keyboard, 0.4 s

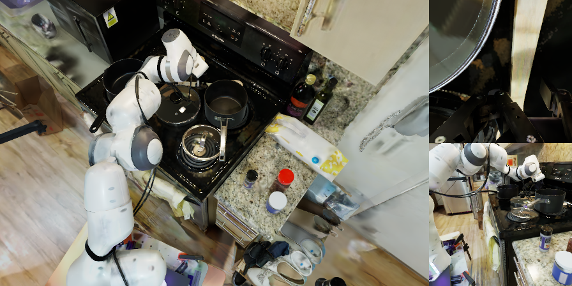R -23 1003 822, 35 92 15, 2 -17 99, 42. Camera 1007, 1 89 45, 100 -1 0

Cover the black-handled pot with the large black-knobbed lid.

> a17 r55 s18 k1 q5
